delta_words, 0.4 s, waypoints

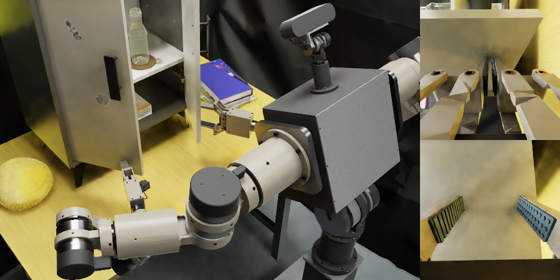R -35 1055 1374, -94 0 35, 0 100 0, 68. L -258 1073 1136, -32 0 95, 0 100 0, 4. Base. Camera 1248, 0 65 76, 100 0 0

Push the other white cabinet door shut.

R left 20 up 3 away 6 cw 1 close 1 L right 6 away 23 ccw 1 B500500500
